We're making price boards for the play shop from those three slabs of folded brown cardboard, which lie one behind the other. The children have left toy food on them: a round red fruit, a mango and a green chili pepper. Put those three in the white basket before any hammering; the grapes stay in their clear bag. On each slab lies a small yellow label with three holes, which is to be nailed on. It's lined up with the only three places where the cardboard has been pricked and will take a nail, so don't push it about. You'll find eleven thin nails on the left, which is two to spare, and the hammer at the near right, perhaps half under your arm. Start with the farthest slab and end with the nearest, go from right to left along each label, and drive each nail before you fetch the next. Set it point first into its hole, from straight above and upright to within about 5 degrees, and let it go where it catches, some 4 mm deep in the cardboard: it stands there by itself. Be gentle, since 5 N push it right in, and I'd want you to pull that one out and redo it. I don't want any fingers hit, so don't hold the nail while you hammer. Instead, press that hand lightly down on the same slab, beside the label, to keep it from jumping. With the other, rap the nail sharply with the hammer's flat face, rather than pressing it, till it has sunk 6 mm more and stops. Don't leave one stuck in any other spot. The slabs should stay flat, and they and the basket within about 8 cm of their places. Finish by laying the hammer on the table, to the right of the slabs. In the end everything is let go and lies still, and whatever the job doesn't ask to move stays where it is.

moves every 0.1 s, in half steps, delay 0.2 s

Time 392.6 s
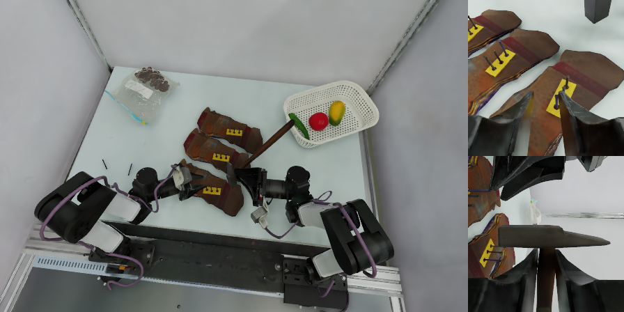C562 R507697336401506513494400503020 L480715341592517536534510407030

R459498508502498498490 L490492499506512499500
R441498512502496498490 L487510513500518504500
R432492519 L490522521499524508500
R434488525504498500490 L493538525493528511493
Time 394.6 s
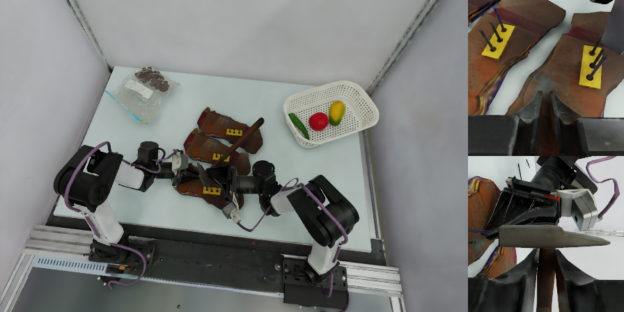C562 R484705340401512506489401505020 L475729351595528510509503400009

R494480505507500505490 L499510488492504499500
R496488504 L499510488494504501500
R500496500 L499510488494502501500
R500500500 L501510488494502501500
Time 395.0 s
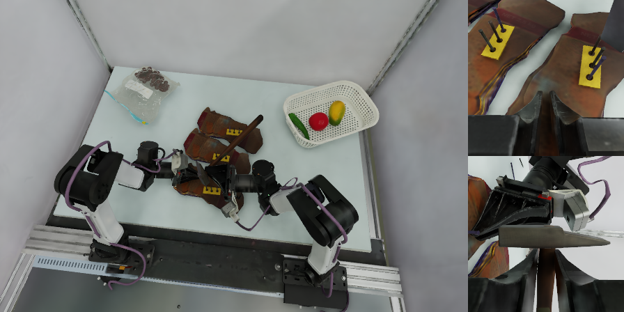C562 R483702341401509506491400501020 L475729351596528509508503400009

L499510490492500501500
L499510490494500503500
L497510492494500503500
L497510492494498503500
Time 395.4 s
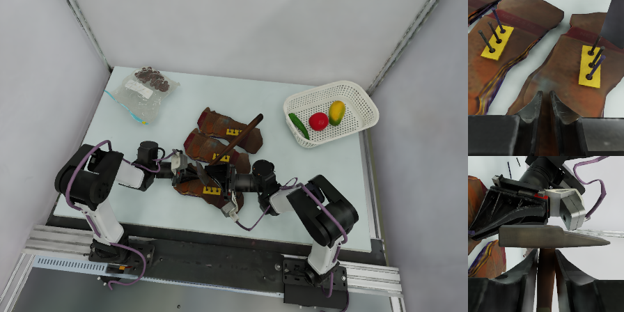C562 R483702341401508506492400500020 L475729351596527508507503400009

L497510492494498503500
L497508492494498503500
L497508492494498503500
L497508492494498503500
R501460494515500511490 L497508492494498503500
R503416490530500521490 L497508492494498503500
R508374483541500526490 L497508494
R514344476545500530490 L497506494
R509448487517500512490 L497506494
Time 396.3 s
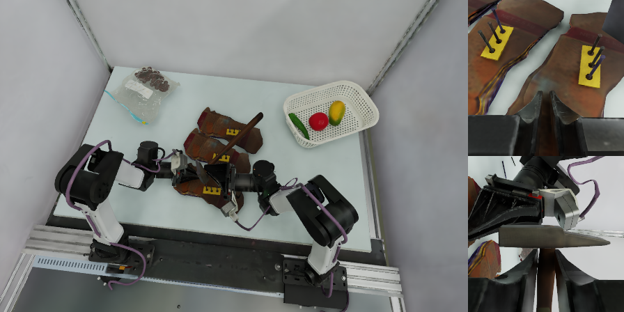C562 R483697341400503506496400494020 L475729351596527508507503400009

R500568500489500493490 L497506494
R498700502457500470490 L497506494
R502780496435500456490 L497506494
R505626491469500477490 L497506494
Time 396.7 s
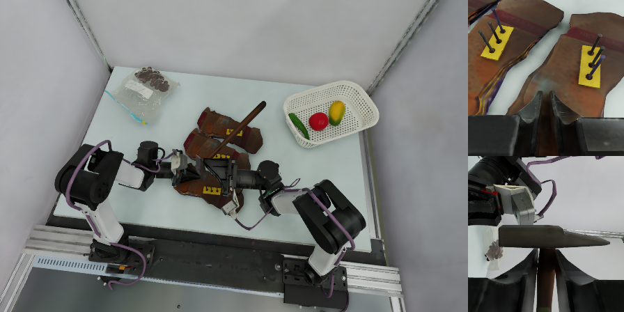C562 R483691340400497506502401486020 L475729351596527508507503400009

R505450491509500505490 L497506494
R507426489509500505490 L497506494
R507434491509500505490 L497506494
R507466491 L497506494
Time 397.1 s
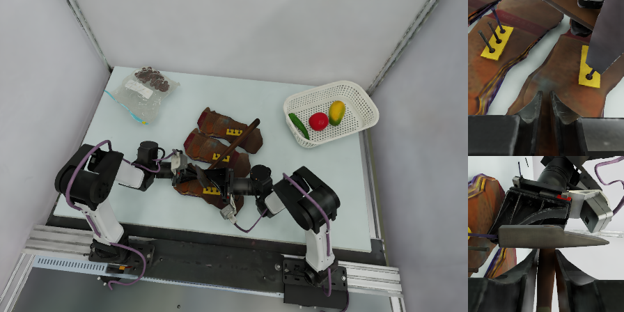C562 R482708341400507506493400499020 L475729351596527508507503400009

R507500491 L497506494
R507506491 L497506494
R507502491 L497506494
R505500491 L497506494
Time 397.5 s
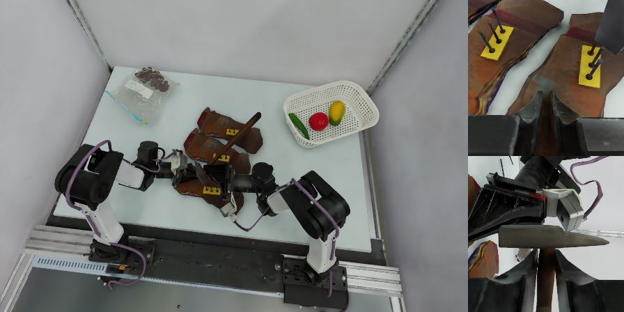C562 R482702341400504507496400495020 L475729351596527508507503400009

R505496493 L497506494
R502490498 L497506494
R502492498 L497506494
R500496500 L497506494
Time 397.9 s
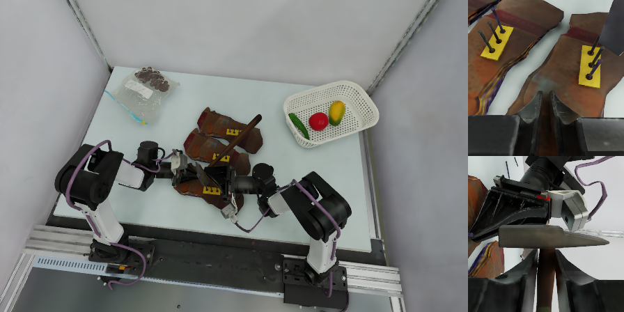C562 R483703340400505506494400497020 L475729351596527508507503400009

L497506494
L497506494
R515504509493514493490 L502492500502502498500
R530508517484526486490 L506480503507504493500
R557510522469546475490 L509450511519506490500
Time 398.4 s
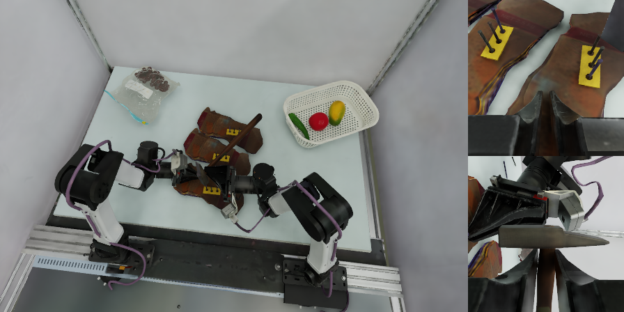C562 R483702340400505507495400496020 L475729351596527508507503400009

R576510530461560468490 L512420517531508487500
R595522528448572463490 L512414517531506487500
R609540523438578460490 L510408521535504486500
R608564513432576465490 L508410519535502488500
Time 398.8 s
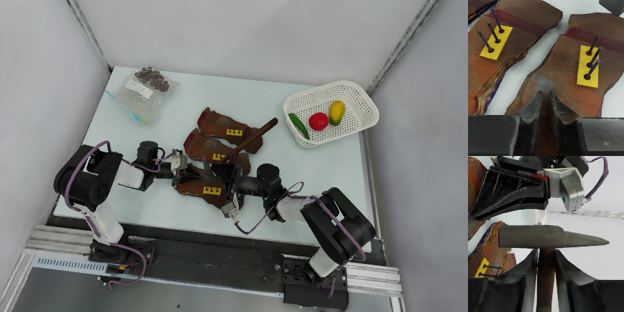C562 R490698342404514524487401507020 L475728351596527508507503400009

R605582503430572469490 L506414517533500491500
R597586500433566477490 L504408518535500490500
R590578499438564484490 L504404524539498490500
R584560499443562492490 L504412522539498492500
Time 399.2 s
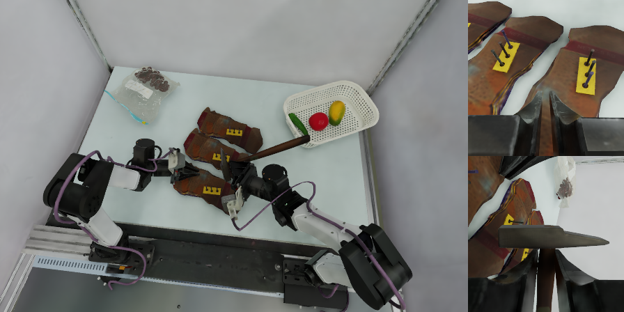C562 R503699343419534548482408535020 L475720351597524510508510401009

R579544502449562497490 L504420520535498492500
R573534507452562503490 L506430519531500493500
R567524511454560507490 L506436519529500493500
R564516520455562513490 L508440519529502493500
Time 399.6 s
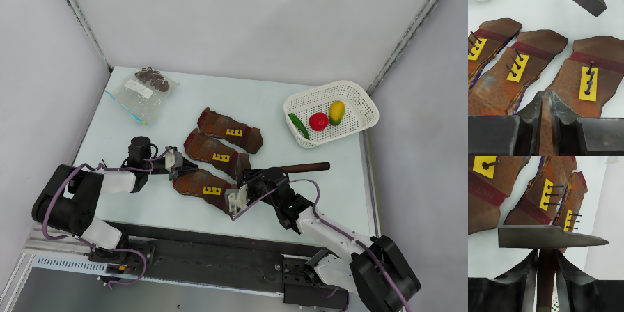C562 R514708341436553556490422562020 L475713352597522513509518402009

R565512524455562517490 L508438521531502491500
R563516524456562521490 L508438521531502491500
R561522522454560523490 L508440521531502491500
R558530520452558525490 L508442521531502491500
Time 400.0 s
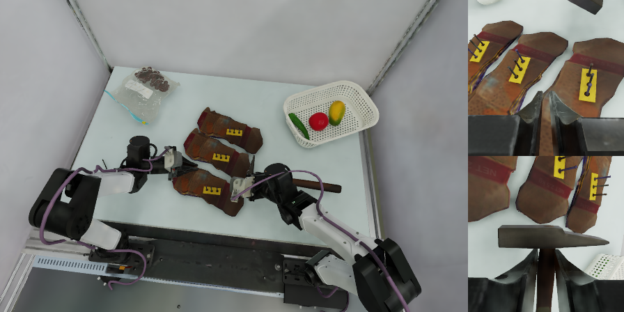C562 R523711342448562559511437577020 L475711352597522513509518402009

R558534520452558525490 L508442521531502491500
R556536520453556529490 L508442521529502491500
R554534521455554533490 L508442521529502491500
R555532529461546532490 L508446521529502491500
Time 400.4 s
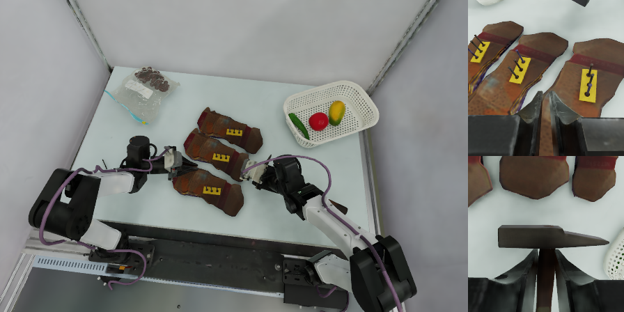C562 R533714345459569560539454580020 L475711352597521513509519402009

R556528534469540531490 L508456519523502494500
R560528538480526522490 L508468515517502494500
R567528541488516515490 L505478512512502497500
R572534535491510509490 L505482510510502497500
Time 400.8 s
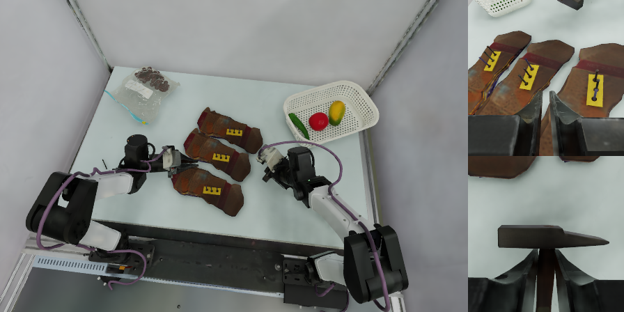C562 R544719350465573558563473573020 L475707353597518515510527404009

R576538532492506505490 L504490504
R565538525494504505490
R554538521492502505490
R538534516492500505490 L500504498
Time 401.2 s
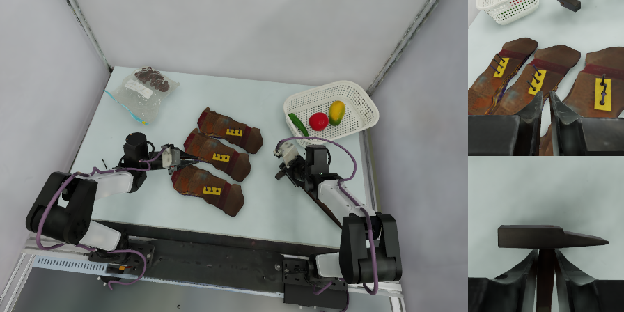C562 R557724353469576557571479567020 L476704355598516516510532406009

R529534513490498505490 L500504498
R517526512492498505490 L500504498
R511522511493498507490 L500504498
R505516508493500507490 L500504498
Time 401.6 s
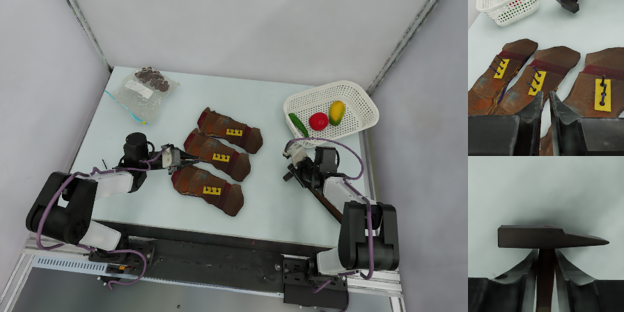C562 R564730353471578555573481566020 L476704355598515515510532406009

R502516504491500507490 L500504500
R500512504493500507490 L498504500
R498510504493500507490 L498504500
R498510504493500507490 L498504500
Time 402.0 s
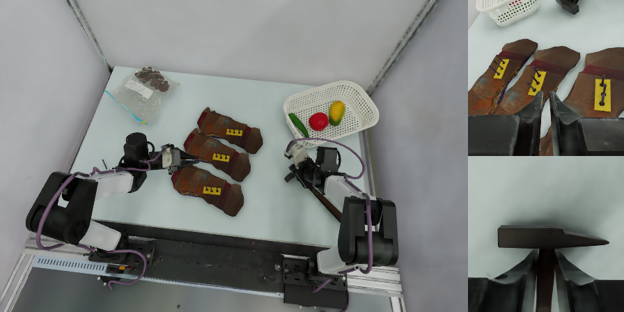C562 R566732353471579554573482566020 L476704355598515515509532406009

R498510504493500507490 L498504500
R498510504493500507525
R498508504493500507525
R498508502495500507524
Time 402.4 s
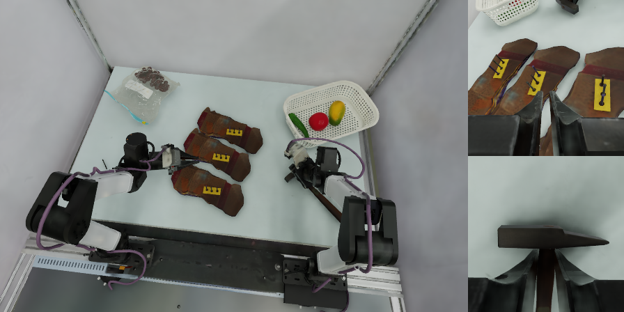C562 R566732353471579554573483566020 L476704354598516515509532406009

R499514488490500505500
R496520480490500503500
R496518482490500501500
R498512484492500501500
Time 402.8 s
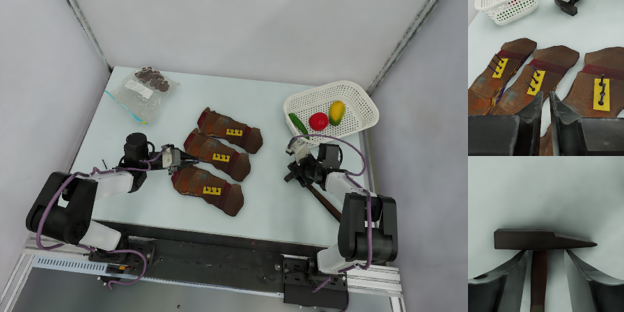C562 R566731356469578554574484566044 L476704354598516515509531405009

R498510484494500499500
R499508488
R499506490
R499504492
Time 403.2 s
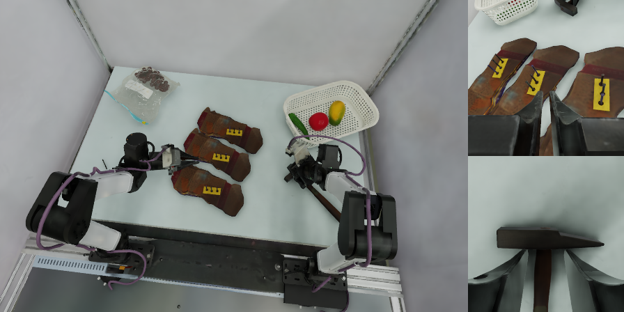C562 R566732355468579553574486566044 L476704354598516515509531405009

R499504494
R499504494
R502504496
R504502496
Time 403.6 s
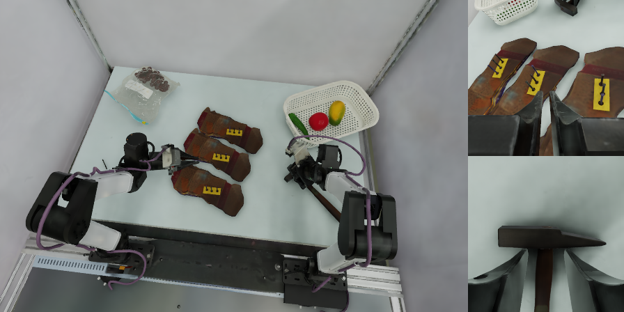C562 R566732354468579552574486566044 L476704354598516515509531405009

hold
hold
hold
hold
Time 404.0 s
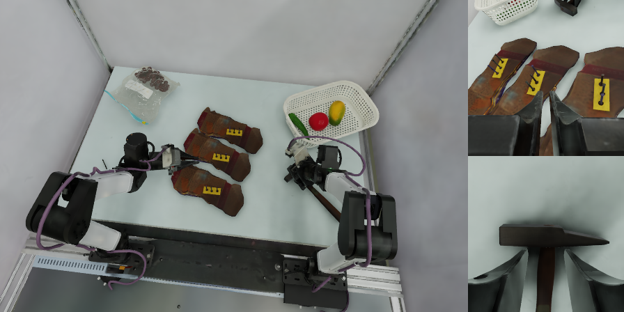C562 R566733354468580551574487566044 L476704354598516515509531405009

hold
R499484506506498501500
R497470510513498505500
R498448516521498504500
R498430522526498503500
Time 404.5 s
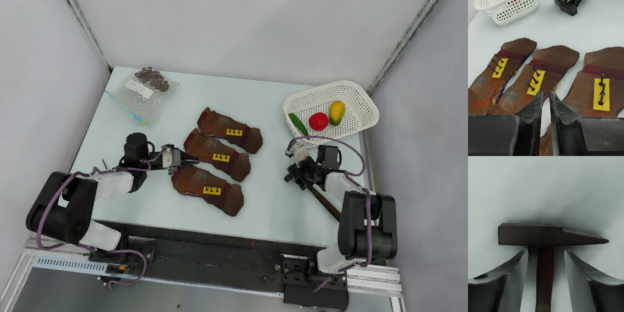C562 R566733354469580552574486566044 L476704354598516515509531405009

R501420528530500501500
R505420528532500499500
R504430524528500499500
R504438520524500498500
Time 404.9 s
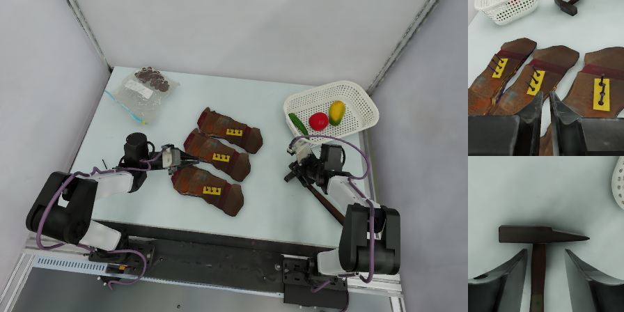C562 R566724355470574560574478564044 L476704354598516515509531405009

R501454514518500498500
R501464508512500499500
R499472506508500499500
R499476506506500499500
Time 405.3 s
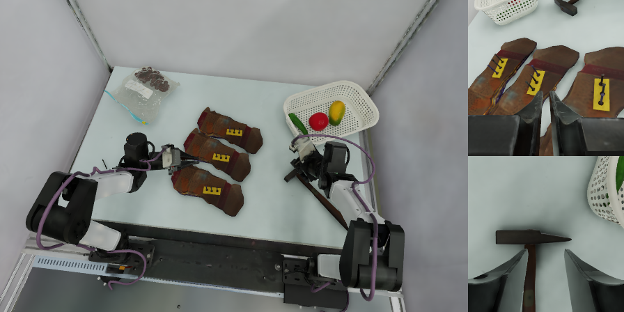C562 R566716357471568567573472562044 L476704354598516515509531405009

R499480508506498499500
R499478512506498499500
R499480512508498499500
R499478512508498501500
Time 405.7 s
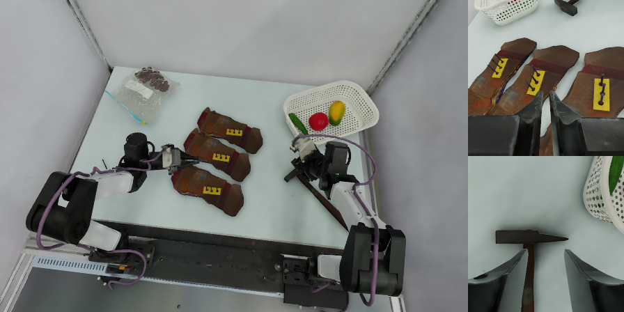C562 R566715357471568568573471561044 L476704354598516515509531405009

R499478514508498501500
R499480514508498501500
R497482512506498501500
R497480514506498501500
R497482512506498501500
R497482512506498501500
R497482512506498499500
R499486510
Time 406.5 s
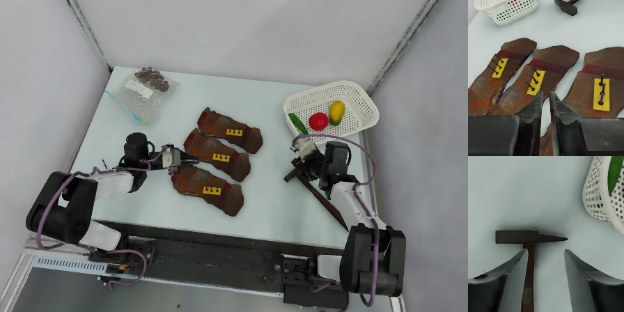C562 R566714357471567568573470561044 L476704354598516515509531405009

R499490508
R498496502
hold
hold
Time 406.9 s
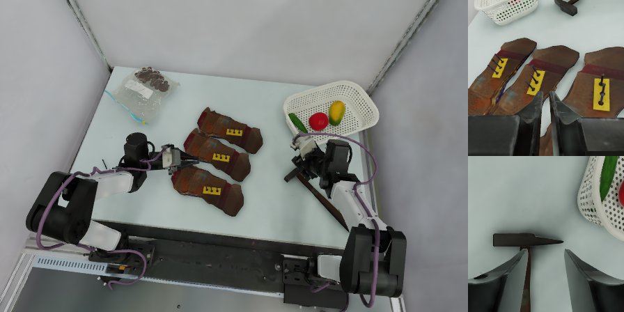C562 R566712358470566569573469561044 L476704354598516515509531405009

L500500500500500500536
L500500500500500500536
L500500500500500500526
hold
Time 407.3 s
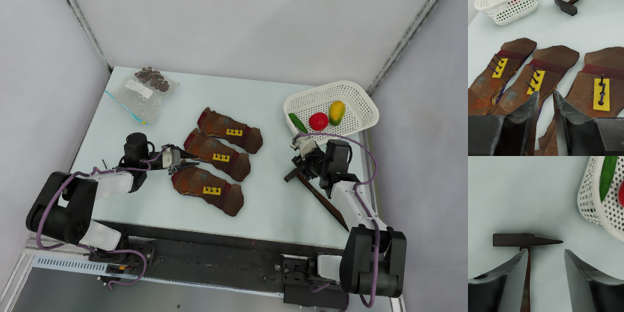C562 R566712358470566569573469561044 L476704354598516515509531405030

hold
hold
hold
hold
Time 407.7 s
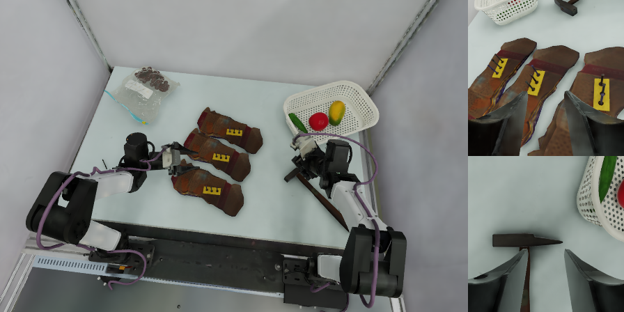C562 R566712358470566570573469561044 L476704354598516515509531405044

hold
hold
hold
hold
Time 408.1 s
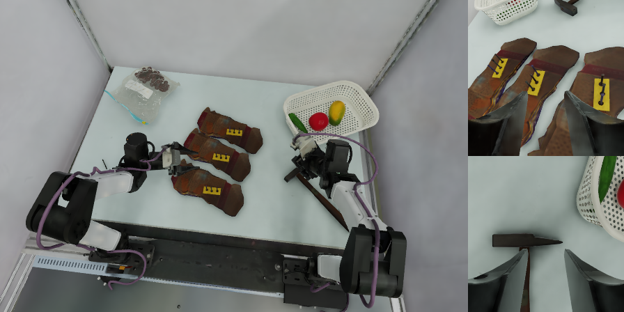C562 R566712358470565570573469561044 L476704354598516515509531405044

hold
hold
hold
hold
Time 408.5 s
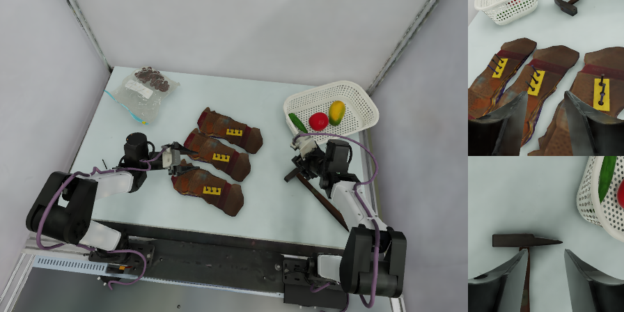C562 R566712358470565570573469561044 L476704354598516515509531405044

hold
hold
hold
hold
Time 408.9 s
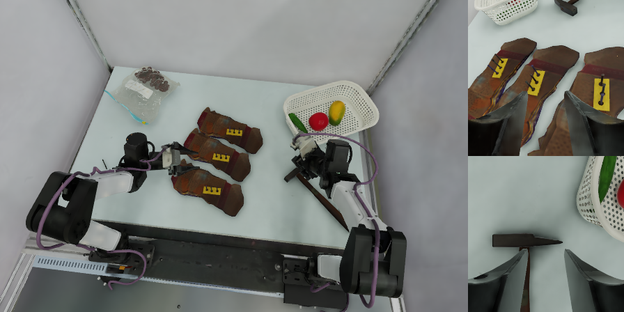C562 R566712358470565570573469561044 L476704354598516515509531405044

done
